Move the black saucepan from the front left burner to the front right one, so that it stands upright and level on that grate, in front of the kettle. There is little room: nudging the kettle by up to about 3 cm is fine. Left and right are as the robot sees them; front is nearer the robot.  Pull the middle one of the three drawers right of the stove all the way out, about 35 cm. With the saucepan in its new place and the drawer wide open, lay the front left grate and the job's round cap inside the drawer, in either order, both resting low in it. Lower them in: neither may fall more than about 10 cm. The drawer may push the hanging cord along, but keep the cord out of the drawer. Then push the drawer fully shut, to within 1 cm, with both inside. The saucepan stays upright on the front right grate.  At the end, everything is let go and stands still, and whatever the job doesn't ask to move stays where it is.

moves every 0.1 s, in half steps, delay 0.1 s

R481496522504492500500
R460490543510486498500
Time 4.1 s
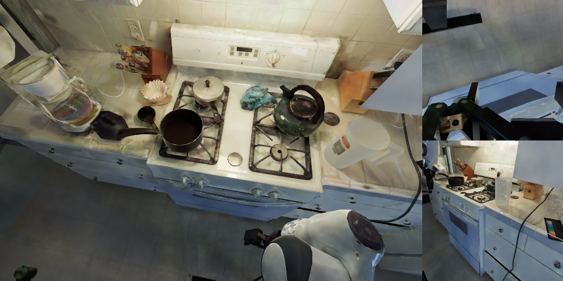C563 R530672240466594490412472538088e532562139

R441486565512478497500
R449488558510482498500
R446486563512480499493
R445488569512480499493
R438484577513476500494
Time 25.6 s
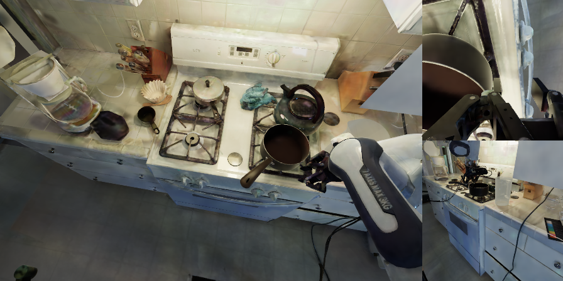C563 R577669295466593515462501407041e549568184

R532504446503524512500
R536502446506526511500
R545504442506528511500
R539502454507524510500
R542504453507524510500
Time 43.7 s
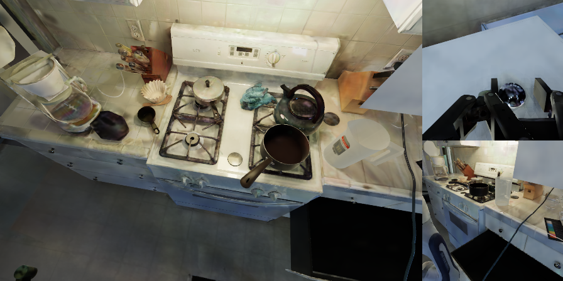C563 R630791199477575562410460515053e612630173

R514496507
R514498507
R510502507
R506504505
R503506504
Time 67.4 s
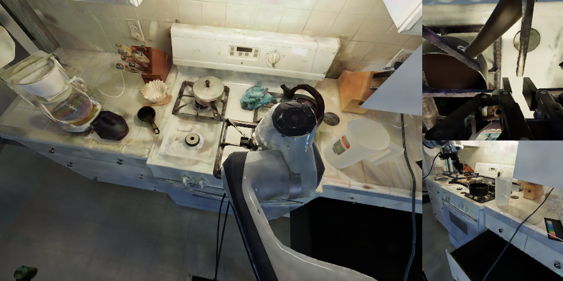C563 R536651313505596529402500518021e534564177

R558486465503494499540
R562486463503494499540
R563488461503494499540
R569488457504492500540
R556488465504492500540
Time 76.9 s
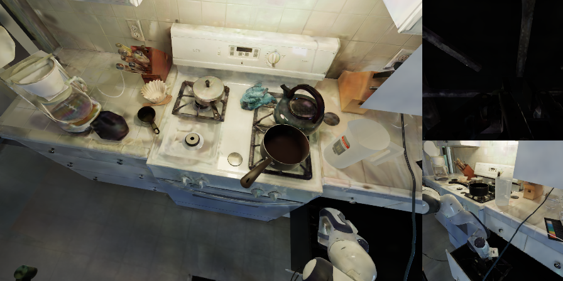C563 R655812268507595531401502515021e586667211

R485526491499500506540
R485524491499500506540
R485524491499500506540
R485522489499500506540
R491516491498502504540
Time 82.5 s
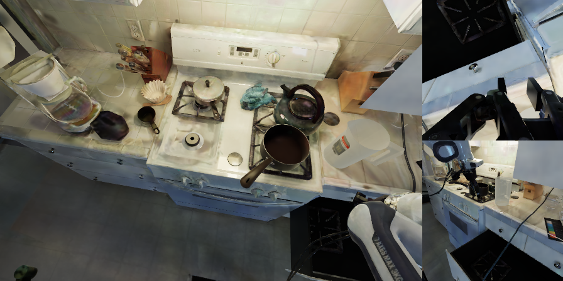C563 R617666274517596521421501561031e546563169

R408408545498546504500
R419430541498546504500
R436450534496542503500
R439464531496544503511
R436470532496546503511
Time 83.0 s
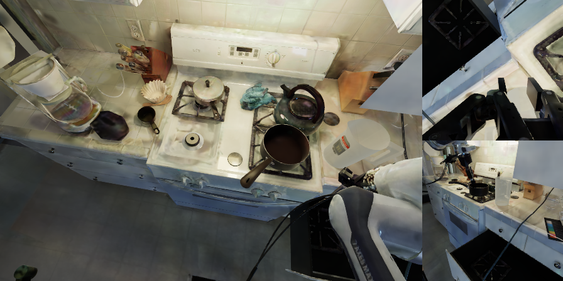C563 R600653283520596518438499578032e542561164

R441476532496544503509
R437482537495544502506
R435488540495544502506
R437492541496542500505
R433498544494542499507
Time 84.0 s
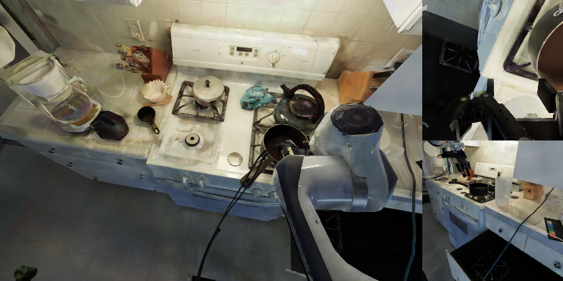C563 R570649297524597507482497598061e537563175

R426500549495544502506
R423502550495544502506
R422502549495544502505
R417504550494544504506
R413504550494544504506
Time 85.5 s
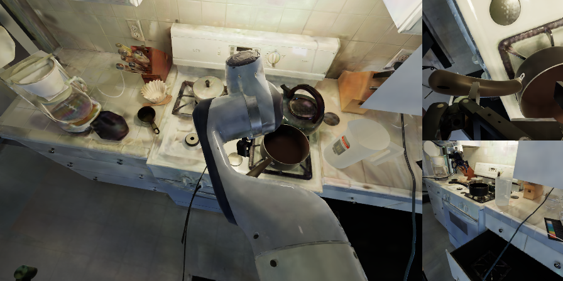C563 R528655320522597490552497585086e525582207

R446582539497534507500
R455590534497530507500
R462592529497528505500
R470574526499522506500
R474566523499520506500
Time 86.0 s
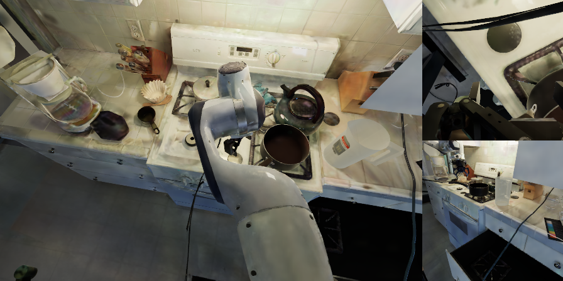C563 R523671325519597486565498576086e523590216

R476554522501518507500
R479548521501516507500
R481542518502514505500
R482538516502514505500
R482532514499512506500
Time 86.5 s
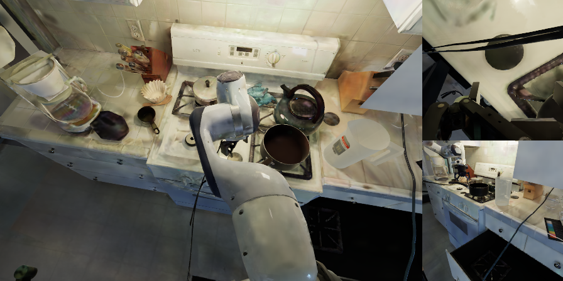C563 R521680327517597485571498571086e522595219

R483528512499510506500
R483524512499510506500
R483524512500510504500
R483524512500510504500
R485522513499508506500
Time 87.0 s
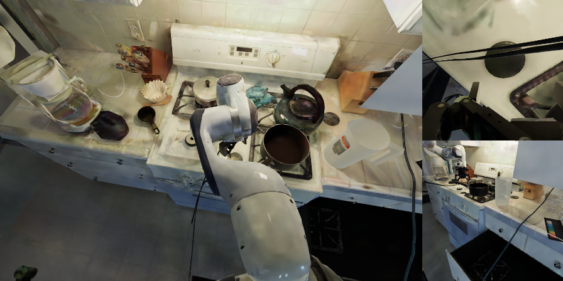C563 R521684328517597484573498568086e521597220

R486516511499506506500
R487510509499506506500
R488508507502506505500
R486506507500506504500
R487506505500506504500
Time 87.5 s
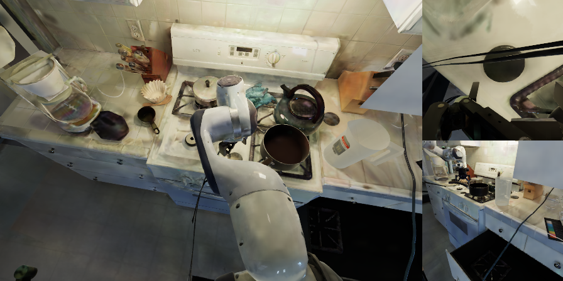C563 R520685329516598485574499567086e521598221

R489506504
R492504503
R493502501
R496500498
R497498496
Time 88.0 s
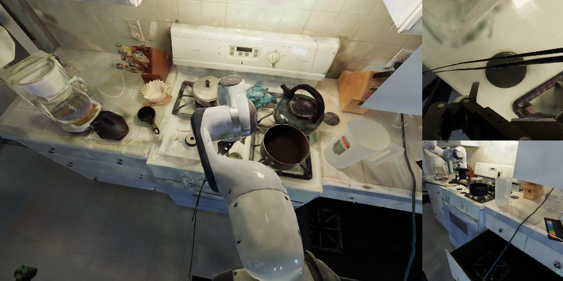C563 R519686330514598485575499566086e521599222

R500496496
R503496495
R503498495
R502500496
hold
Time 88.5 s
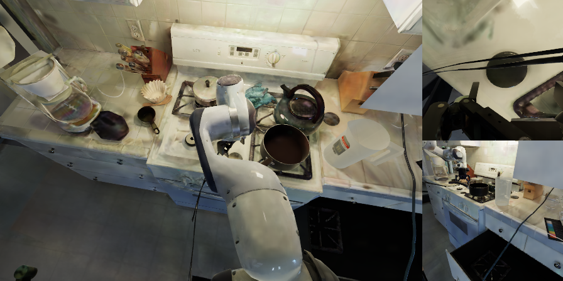C563 R519686329514598484576500565086e521600222

hold
R504526491
R509550486
R509552486
R510558489
R510554489
R509550491
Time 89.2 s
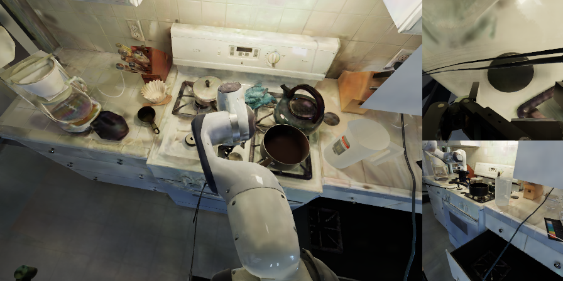C563 R520694327515597483576500565086e521600222

R506540492
R505534494
R503528495
R502526496
R501520498
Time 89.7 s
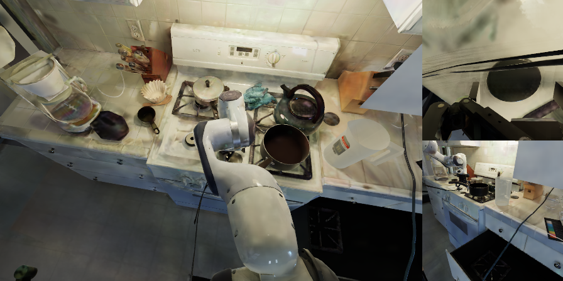C563 R521700326515597482576500565086e521600222

R503520499
R503520499
R503522499
R503524499e488498497
R500518500e488498497
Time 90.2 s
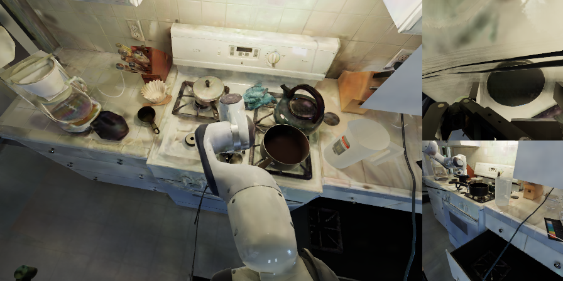C563 R522702325514597482576501565086e520600222

R499514502
R499508502504494502500
R499506502504494502500
R501506503504494502500
R501506503504494502500
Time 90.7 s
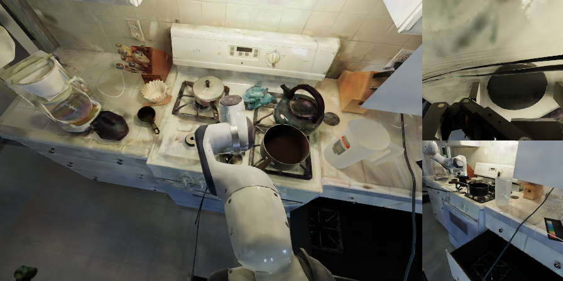C563 R522703325514598483577500564086e519600222

R500504500
R499504497
R500504496
R500504496
R500504496
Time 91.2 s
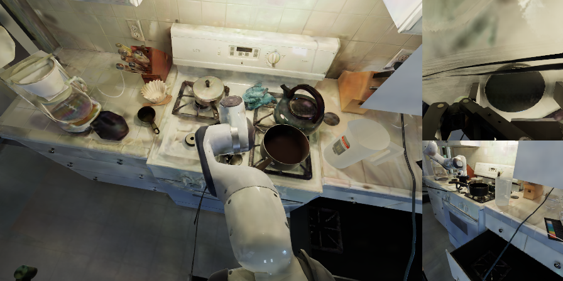C563 R522704326514598485575500566086e519600222

R500504496
R500504496
R500504496
R500504496
R500504496497500501460
R500504496497500501460
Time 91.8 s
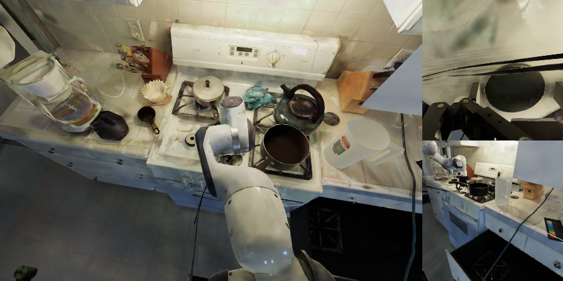C563 R521703326514598485575500566084e519599222

R502504496498500499460
R509510500499500497460
R512508503499500497460
R512508503499500497460
R512508503499500497460
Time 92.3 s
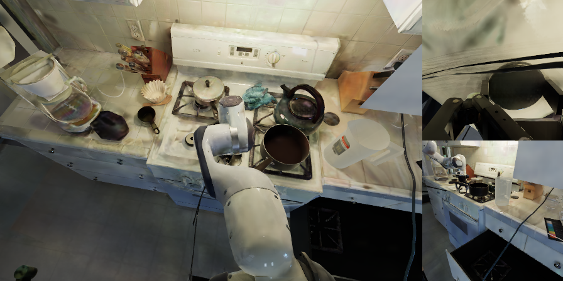C563 R520702325513598484575501566066e519598221

R512508503
R512508503
R512508503
R512508503
R510482507
R506454511
R501428516
R497402521
R494408522
R496426518
R499450513
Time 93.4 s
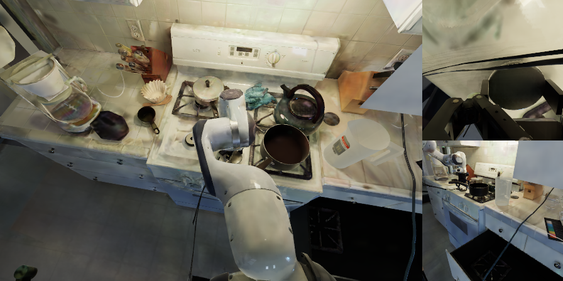C563 R519694326513598484575501566066e519598221

R502464510
R502474510
R503482508
R504490506
R505498504
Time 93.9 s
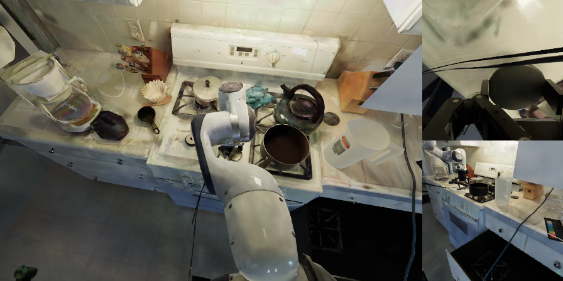C563 R519689327513598484575501566066e519598221

R504502502
R504504502
R502506501
R501506503
R499504502
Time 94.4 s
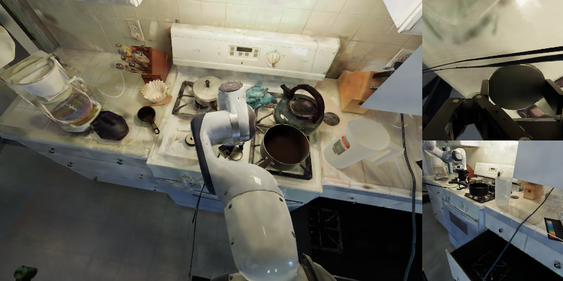C563 R520690327514598484575500566066e519598221

hold
hold
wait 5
R504454491500504500490
R508406482500508500490
R513362473500510500490
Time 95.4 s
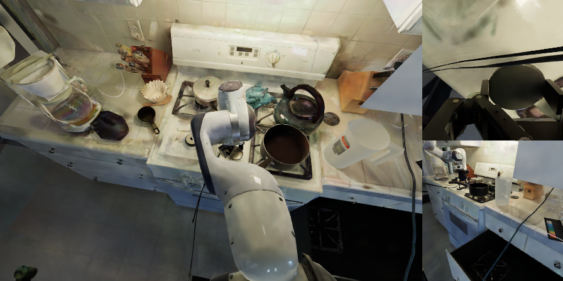C563 R520687327514598484575500566066e520596220

R515332463500512500490
R527328453500514500490
R535334444499514502490
R550378440499514502490
R563416437499516502490
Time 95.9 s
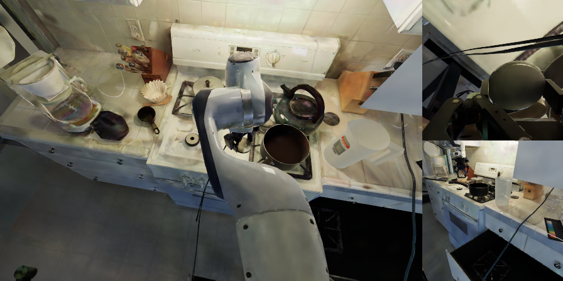C563 R525657322513598484580499560066e523588214

R570448436497516501490
R554474441497512501490
R556490438497512501490
R557498434497512501490
R568502430499512502490
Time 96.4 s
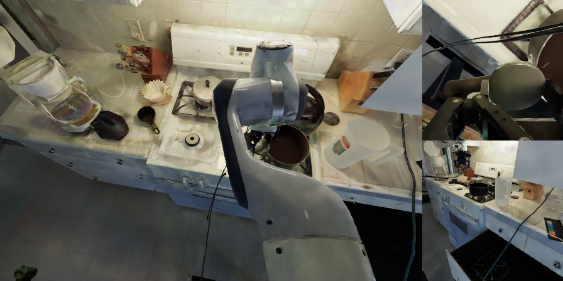C563 R538650315512598482584499554066e527581208

R556502442501510503490
R559504439503510504490
R562504438503510504490
R569506433503510504490e515456439
R556504442503508504490e510462445
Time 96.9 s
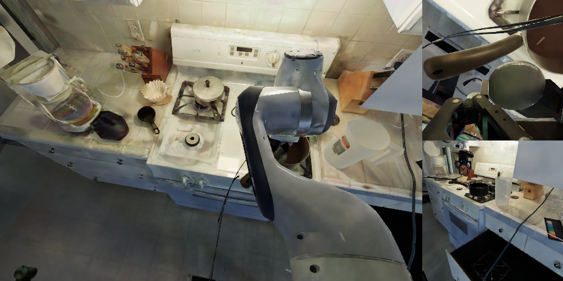C563 R552650307511597480588499547066e530576202

R556504442503508504490
R554506441503506504490
R560508438505508504490
R550508446505504504490
R553506443504504506490
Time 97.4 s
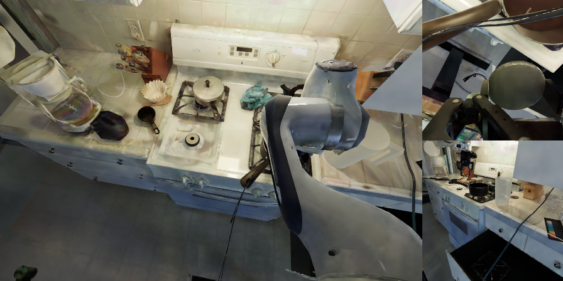C563 R565651299510597479592499540066e533573197

R558506443504504506490
R568506439505506504490
R555506448505504504490
R556508447505506504490
R557512445505506504490
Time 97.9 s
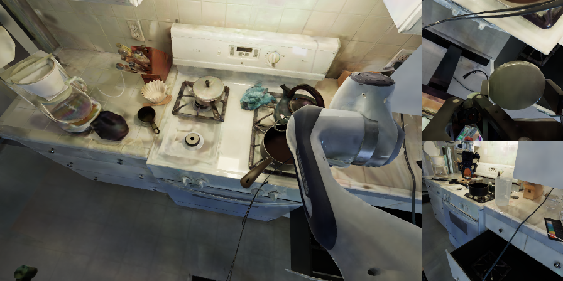C563 R578651291509597479594499534066e536570192

R566514440503506504490
R552514449503504504490
R553518448505506504490
R556524447505506504490
R560528442505506504490
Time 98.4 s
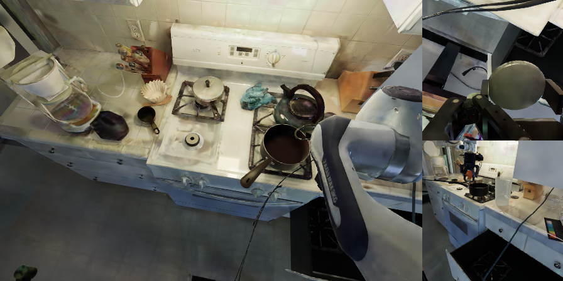C563 R591654284507597478596499528066e539569189

R548524450505504504490
R548530450505504504490
R549534448505504503490
R553542443505506503490
R541536451505504503490
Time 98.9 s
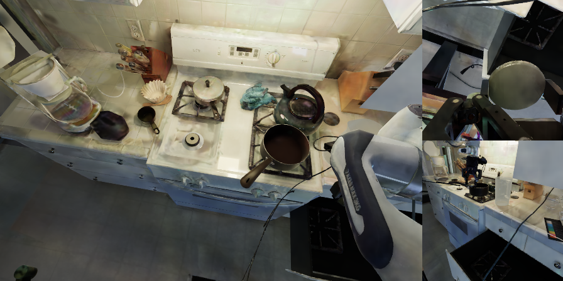C563 R603660276506597477598499522066e542568188

R539542450505504504490
R539546450505502504490
R544554448505504504490
R536546455505502504490
R536554457505504503490
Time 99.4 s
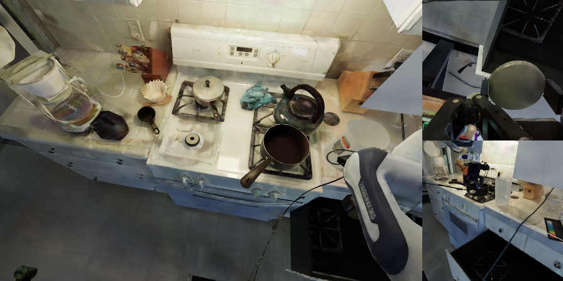C563 R613667267505597477598499517066e544568187

R535562459505504503490
R538572456505504503490
R530562463505504504490
R533564462505504504490
R532566464506506505490
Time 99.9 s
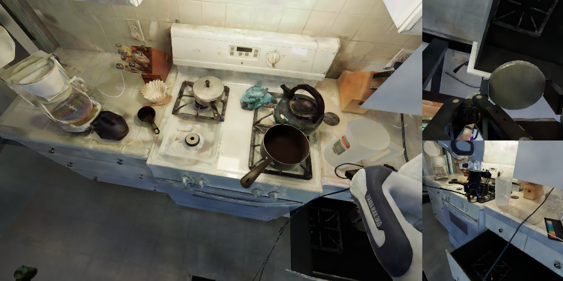C563 R622677260506597476599498514066e546569189

R536574461506508505490
R526562468506506505490
R529564467506506505490
R531566466508506506490
R537572462508508506490
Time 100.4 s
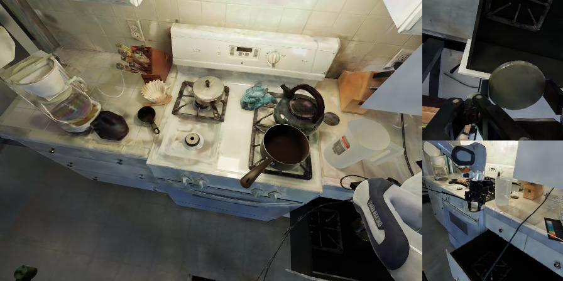C563 R629688253504597476599498510066e549572193

R530562468506506505490
R531566466506506505490
R530568468506508505490
R534576465507508503490
R529564472505506503490
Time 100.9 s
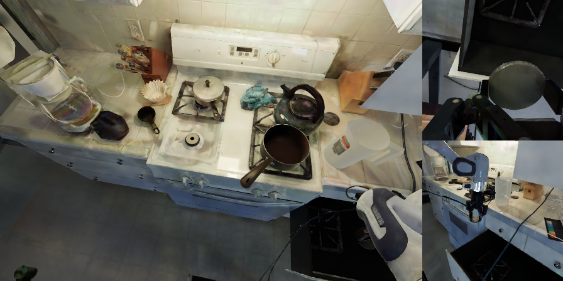C563 R637700246502597477600499505066e553576198

R526570472505506503490
R524574476507508503490
R526582477507508503490
R523568480507506503490
R522574482505506504490
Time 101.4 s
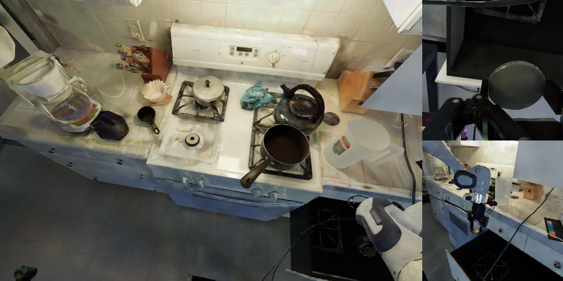C563 R643713240501597476600499501066e557583204

R521578488506506507490
R525586490506506507490
R523572493506504507490
R521576492504504506490
R520580496504504506490
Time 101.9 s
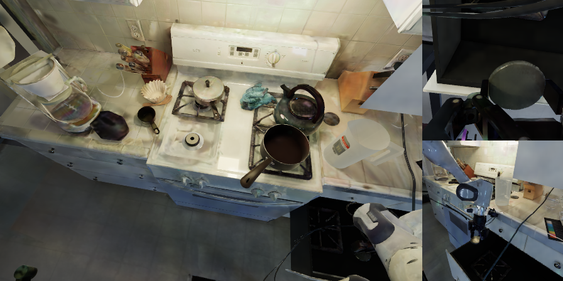C563 R646727236497597475600503498066e563591209

R519588498504504506490
R515574500505504504490
R515580500504504506490
R515584500504504506490
R515590500506504507490
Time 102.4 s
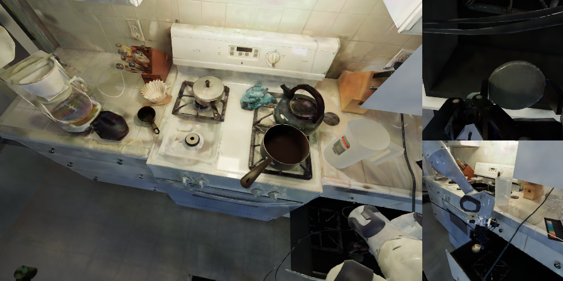C563 R648742235493596474600506496066e570601214

R514574502506504505490
R515578500505504504490
R515582500505504504490
R514590502504506506490
R514576502505504504490
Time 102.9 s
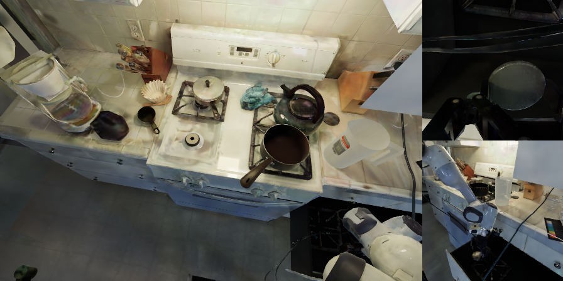C563 R649757234489596473599509494066e576613217

R515580500504504506490
R515584500504506506490
R513590500506506507490
R511574501506506507490
R508578497504506506490
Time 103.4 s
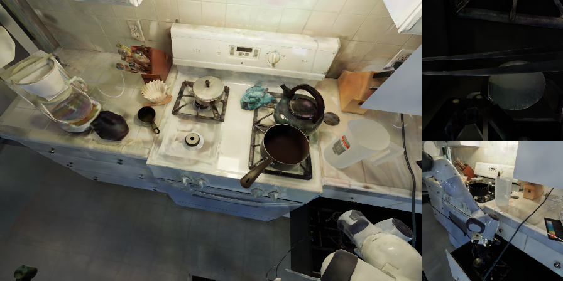C563 R651773232486595473599512492066e581626217

R505582498505504504490
R504590497505504504490
R503568499505504503490
R504572497505504503490
R504576497506504501490
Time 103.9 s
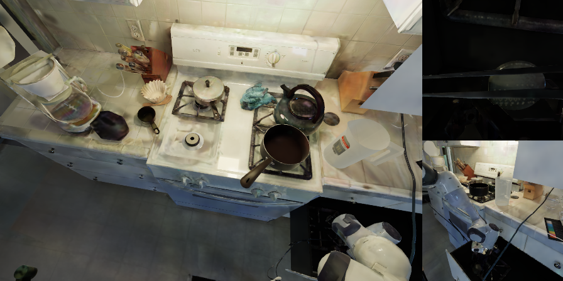C563 R650787230484595472599514491066e585639216

R502586496506504501490
R500596491505504498490
R500596491505504498490
R502588492505504498490
R504572497505506498490
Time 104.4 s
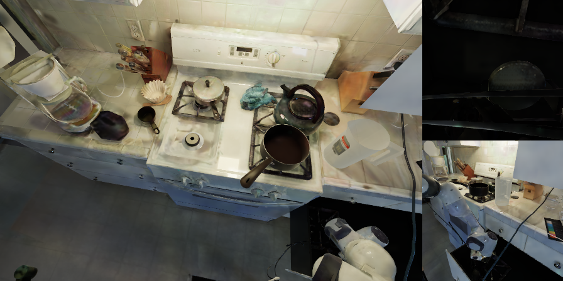C563 R649803227483595472599515492066e587651214

R506558501505506498490
R510546502505506498490
R509536504505506498490
R509526504505506498490
R507522503505506498490
